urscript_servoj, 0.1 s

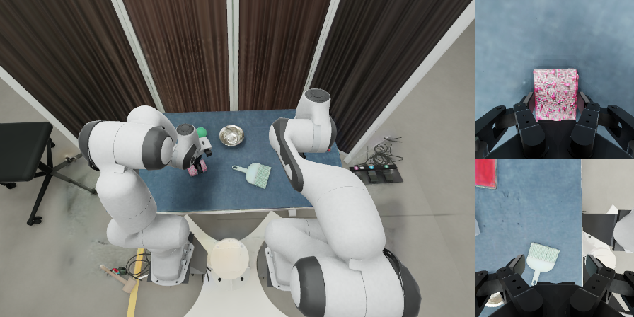R joints 0 -42 1 -154 -1 112 44, 320 -251 300, -3 -2 -100, -100 -2 3, 85. L joints 0 11 -8 -156 6 167 3, 392 187 25, 0 0 -100, -88 -47 0, 59. Camera -158 -40 1133, 48 2 -88, 4 -100 0
servoj([-0.0044, -0.7248, 0.0116, -2.6953, -0.0101, 1.9481, 0.7751]) # right
rq_move(0) # right
servoj([0.0038, 0.1950, -0.1391, -2.7170, 0.1104, 2.9102, 0.0508]) # left
rq_move(78) # left

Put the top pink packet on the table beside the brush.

servoj([-0.0414, 0.1711, -0.1566, -2.6902, 0.0901, 2.8590, -0.0353]) # left
rq_move(134) # left
